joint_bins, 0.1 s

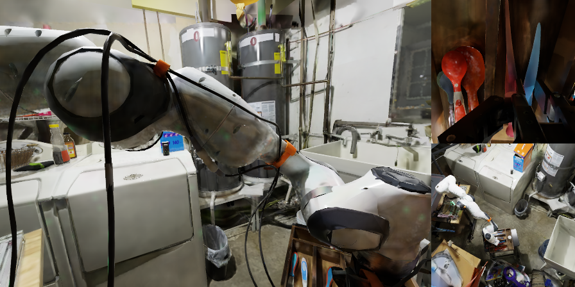R joints -30 83 -17 -51 39 135 -77, 626 -456 -204, 21 8 -97, -33 94 0, 16. Camera 180 -468 244, 68 71 -17, 71 -70 -6

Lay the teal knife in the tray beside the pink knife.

128 128 129 128 127 128 128 72
